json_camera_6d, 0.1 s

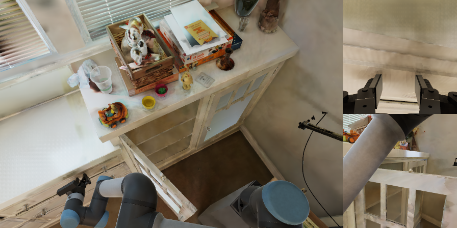R -486 348 1180, -21 -35 91, 86 -51 0, 38. Camera 1256, 1 -46 -89
{"arm": {"position": [-0.486, 0.348, 1.180], "rotation": [-0.466, -0.786, -0.406, 0.860, -0.511, 0.002], "gripper": 0.038}}

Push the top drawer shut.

{"arm": {"position": [-0.481, 0.354, 1.173], "rotation": [-0.464, -0.786, -0.409, 0.861, -0.509, 0.003], "gripper": 0.038}}
